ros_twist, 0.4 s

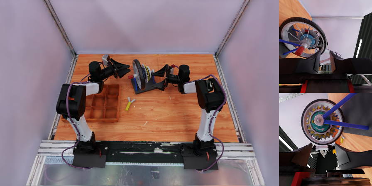R 391 -55 138, 28 95 -12, -22 -6 -97, 87. L 416 103 220, 55 -84 0, 0 0 100, 36. Camera -181 8 936, 51 3 -86, 2 -100 -2

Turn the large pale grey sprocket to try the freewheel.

right_twist: {linear: {x: 0.024, y: 0.030, z: 0.000}, angular: {x: -0.02, y: 0.06, z: 0.00}}
right_gripper: {position: 0.088}
left_twist: {linear: {x: 0.000, y: 0.000, z: 0.000}, angular: {x: 0.00, y: 0.00, z: 0.00}}
left_gripper: {position: 0.036}
